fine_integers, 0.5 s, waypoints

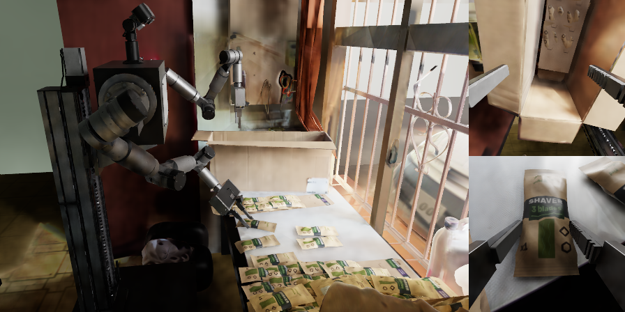R 381 2 16, 64 -29 -71, -42 -91 0, 53. L 397 405 312, 1 -1 -100, -1 -100 1, 92. Camera 167 -1147 717, 13 93 -34, 99 -14 0
38126,189,1550,26998,-5963,11145,5271,39718,40465,31182,31274,-102,187,9200

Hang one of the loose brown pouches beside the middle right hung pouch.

38229,27,1518,26941,-5957,11164,4163,39719,40465,31182,31266,-120,182,9200
